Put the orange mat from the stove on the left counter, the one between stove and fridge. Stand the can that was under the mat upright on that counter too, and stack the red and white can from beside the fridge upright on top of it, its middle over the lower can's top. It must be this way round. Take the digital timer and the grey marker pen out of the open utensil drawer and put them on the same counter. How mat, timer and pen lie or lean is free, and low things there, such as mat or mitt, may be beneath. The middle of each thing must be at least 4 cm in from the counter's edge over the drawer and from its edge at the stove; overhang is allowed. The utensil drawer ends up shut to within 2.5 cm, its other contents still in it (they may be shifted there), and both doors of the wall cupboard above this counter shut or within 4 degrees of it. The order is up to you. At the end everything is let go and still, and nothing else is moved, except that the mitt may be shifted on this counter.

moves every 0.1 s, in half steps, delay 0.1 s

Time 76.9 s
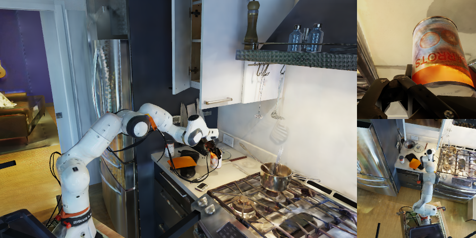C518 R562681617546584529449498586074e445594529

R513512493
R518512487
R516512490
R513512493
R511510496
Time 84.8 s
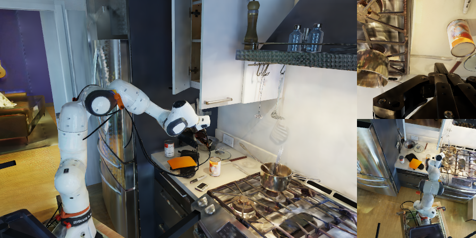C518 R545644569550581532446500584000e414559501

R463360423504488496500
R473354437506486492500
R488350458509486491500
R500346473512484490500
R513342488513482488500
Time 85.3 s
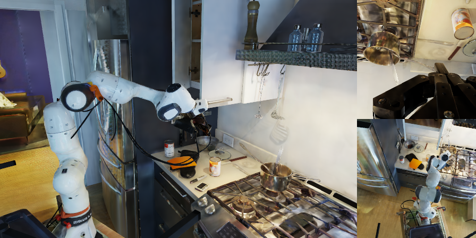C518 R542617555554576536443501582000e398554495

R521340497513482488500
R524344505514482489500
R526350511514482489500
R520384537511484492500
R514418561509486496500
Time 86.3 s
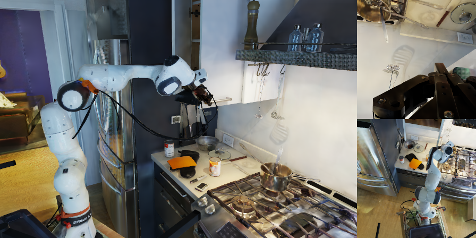C518 R543581565557567548434502575000e395554495

R464498607509496496500
R462502606509496496500
R460504605509496496500
R470504581506498496500
R478506583506498496500
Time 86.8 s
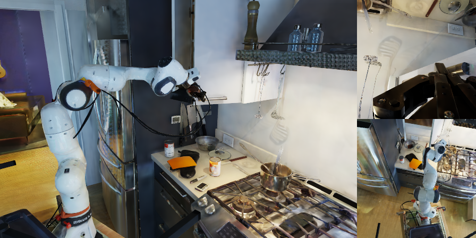C518 R536580583558562552433501574000e395554497

R484506586506498496500
R488506595506498496500
R492506583508498497500
R500504589508498497500
R508500596508498497500
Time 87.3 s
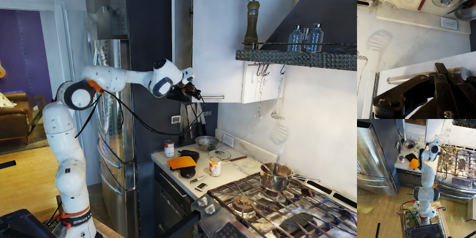C518 R531581597560559554432502573000e396555499

R513498603508498497500
R517496591508496497500
R523496597510496498500
R531494598510496498500
R538492607511498496500
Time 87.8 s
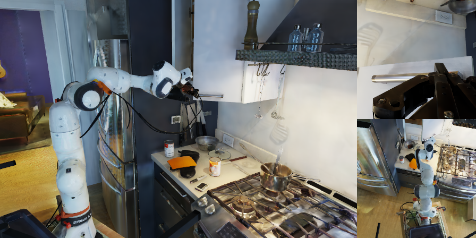C518 R531581612561557556431502573000e403556503

R536492592510498498500
R542492595510496498500
R548492596509496496500
R554492601509498496500
R550494588509498496500
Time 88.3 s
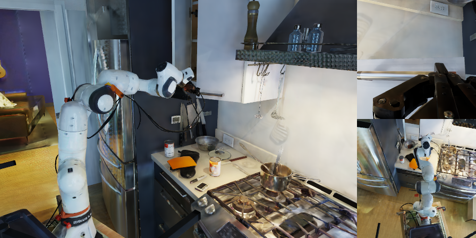C518 R534581627561553558430502572000e412560508

R517496578507500499500
R483496570
R453494566
R432492555501502503500
R424494540
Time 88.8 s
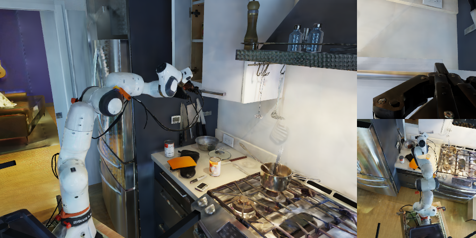C518 R531581640561551560430500571000e418564514

R419496524496504504500
R436502506496504504500
R432506497493506505500
R427508494493506505500
R416510498493506505500
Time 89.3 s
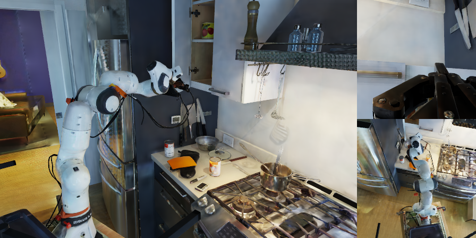C518 R517579649560551561429499570000e413562515

R428510495493506505500
R427510499493506505500
R426510501493506505500
R420510507493506505500
R433510504496504504500
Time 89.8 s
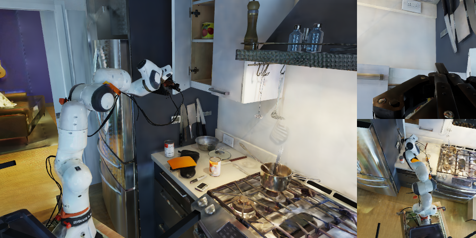C518 R502579653560553560430500571000e407560514

R433510509496504504500
R432510515496504503500
R426510523496506503500
R436510519496504503500
R437508527496504504500
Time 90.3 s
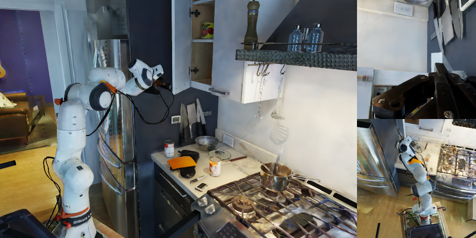C518 R488580659560554559430500571000e403559514

R439504532496504503500
R436500542496506503500
R450498537
R482498558
R513500576
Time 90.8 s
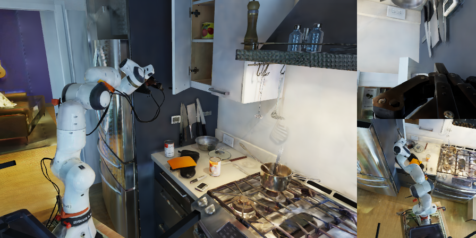C518 R474580664560555558430500572000e402560516

R534504598
R535508587
R548508587
R563506583
R554502565
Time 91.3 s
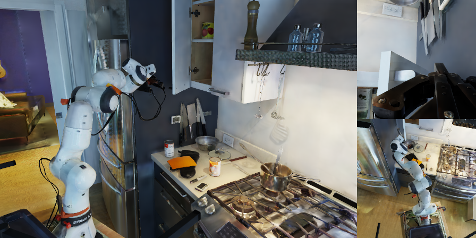C518 R478580676560555558431499573000e407566526

R563502539
R570504513
R581502490497500496500
R590502473497500496500
R589504471500500496500
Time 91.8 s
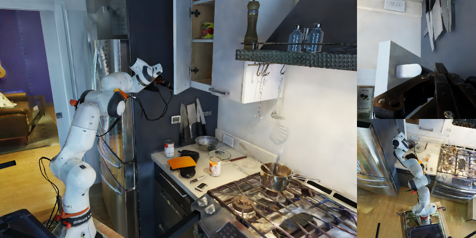C518 R490580679562554557433499574000e413572532

R594508473500500496500
R594512478502500496500
R590514481502500496500
R573514488
R565512495501498498500
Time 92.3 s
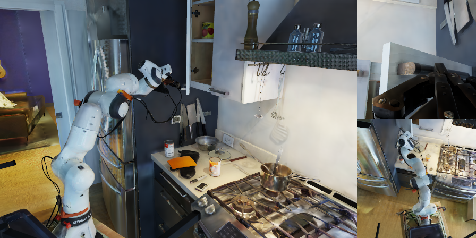C518 R507579672566550556436500577000e418572531

R556510504501498498500
R551506510
R546506512501496498500
R540506514
R536506514501496498500
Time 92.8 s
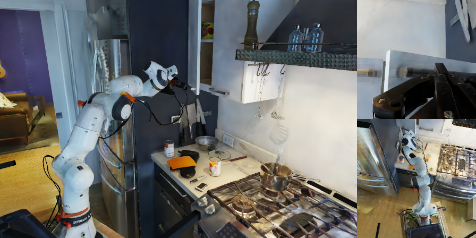C518 R516580669568548555437500578000e421575531

R531506514
R527504513
R525504513501496498500
R525504513
R522506513
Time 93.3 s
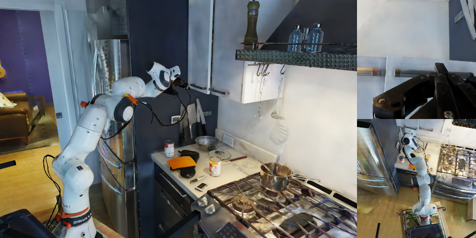C518 R521580669569547555438500578000e423577532

R516506513
R511506514
R509506513
R507506513
R506508514
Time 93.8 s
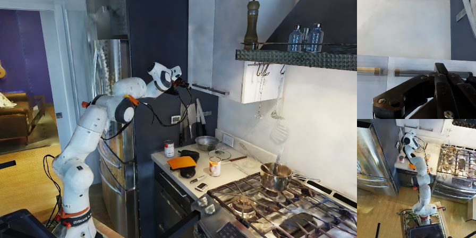C518 R523580669569547555438499578000e424578533

R505506512
R502504510
R498502508
R498500504
hold
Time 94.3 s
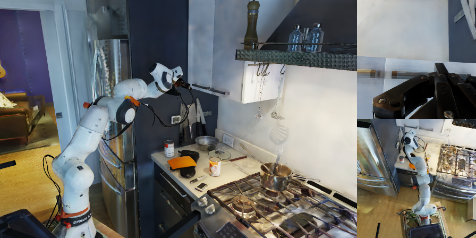C518 R523581671568547557436500577000e425580534

hold
hold
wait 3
R487548512494496504500e499502502
R452666543480482512500e504512511
R393820569462462526500e506526523
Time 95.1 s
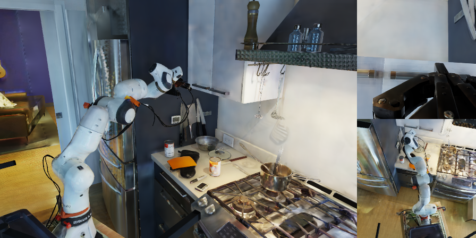C518 R523583672567548557435501576000e425581535

R402782561469466522500e506522519
R429688534481478515500e504514509
R393736518474470520500e504514509
R334816497465458529500e504514511
R347770492470464528500e501510507
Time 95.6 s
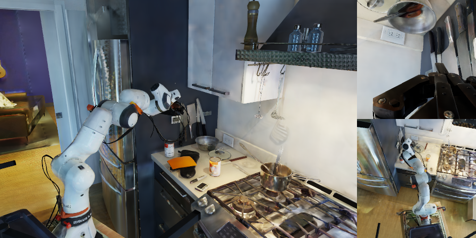C518 R507633682548567556422504562000e427586540

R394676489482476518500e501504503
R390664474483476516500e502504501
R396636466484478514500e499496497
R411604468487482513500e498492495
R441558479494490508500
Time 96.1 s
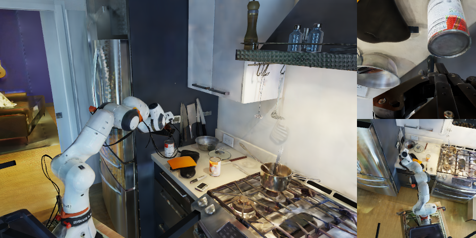C518 R486674680529580552412502547000e427590543

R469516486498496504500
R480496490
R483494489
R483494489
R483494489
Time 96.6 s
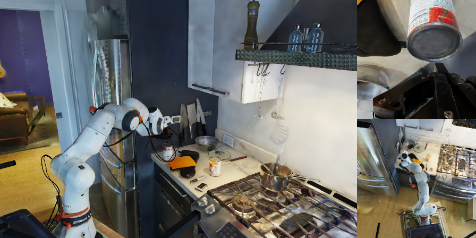C518 R482679679526581552411501545000e427591544

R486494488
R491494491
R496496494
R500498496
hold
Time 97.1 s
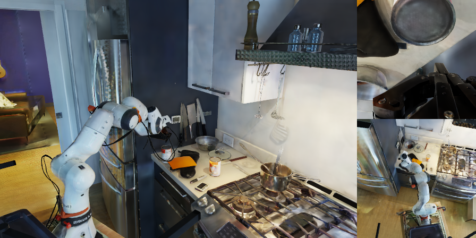C518 R480678678526582552410501544000e426589543

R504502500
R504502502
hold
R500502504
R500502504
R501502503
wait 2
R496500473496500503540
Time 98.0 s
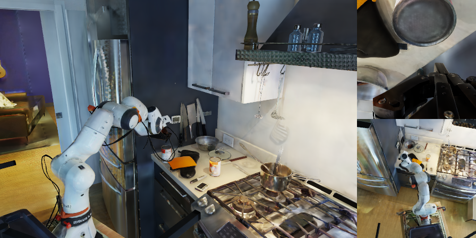C518 R480678678526582551410501544000e427588542

R488500445494502504540
R488498440494502504540
R482492419491502504540
R477486408489502504540
R477486417489502504540
